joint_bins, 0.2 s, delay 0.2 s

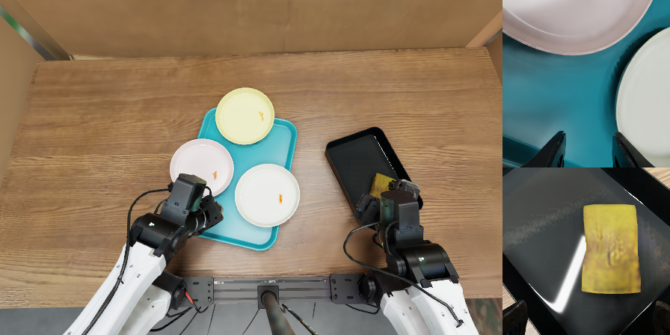R joints 6 37 22 -41 16 27, 202 -279 91, 57 -22 -79, -41 -91 -4, 80. L joints -22 57 32 -42 7 -51, 194 144 86, 31 -27 -91, 37 -85 38, 31. Camera 66 36 788, 33 1 -94, -2 -100 -2

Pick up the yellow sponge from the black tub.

125 136 127 134 128 128 220 129 139 130 128 136 126 84
